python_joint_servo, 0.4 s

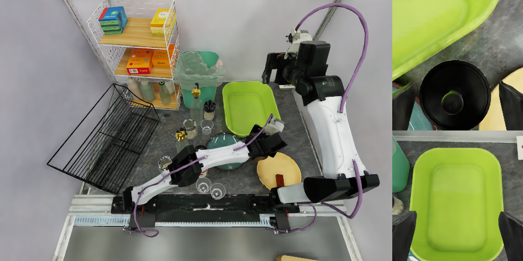R joints 5 84 102 -44 4 1, 407 -269 380, 90 4 -43, 4 -100 -1, 84. L joints -73 147 133 -32 -33 -27, 265 -275 94, 70 -41 -58, -51 -86 -2, 84. Camera -114 17 859, 50 2 -86, 0 -100 -2
right.servo_j([0.088, 1.467, 1.773, -0.772, 0.062, 0.017])
right.gripper.move(0.084)
left.servo_j([-1.268, 2.567, 2.329, -0.553, -0.583, -0.471])
left.gripper.move(0.084)

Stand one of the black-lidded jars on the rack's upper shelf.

left.servo_j([-1.268, 2.568, 2.327, -0.552, -0.578, -0.468])
left.gripper.move(0.080)
